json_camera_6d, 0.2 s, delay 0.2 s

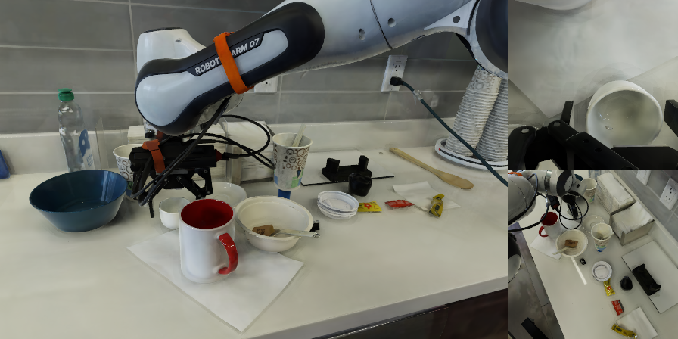R -160 91 653, -4 90 43, -97 6 -22, 86. Camera 407, 7 -90 -44
{"arm": {"position": [-0.160, 0.091, 0.653], "rotation": [0.223, 0.426, -0.877, -0.974, 0.060, -0.219], "gripper": 0.086}}

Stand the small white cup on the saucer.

{"arm": {"position": [-0.162, 0.090, 0.654], "rotation": [0.223, 0.435, -0.872, -0.973, 0.042, -0.228], "gripper": 0.026}}
